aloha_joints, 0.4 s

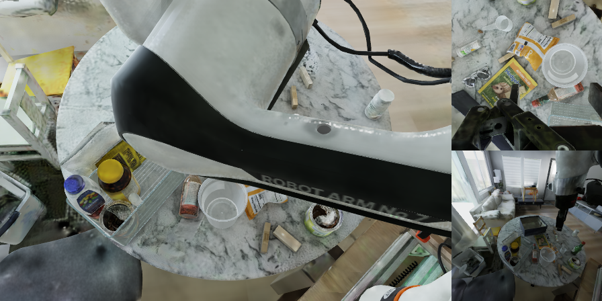R joints 6 -11 13 -112 -9 91 2, 441 113 403, -14 -25 -96, -31 93 -19, 74. Camera 255 295 848, 33 -31 -89, -64 -77 3
[0.112, -0.191, 0.227, -1.956, -0.154, 1.587, 0.040, 0.85]

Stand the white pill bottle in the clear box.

[0.021, -0.345, 0.060, -2.251, -0.176, 1.819, -0.176, 0.85]
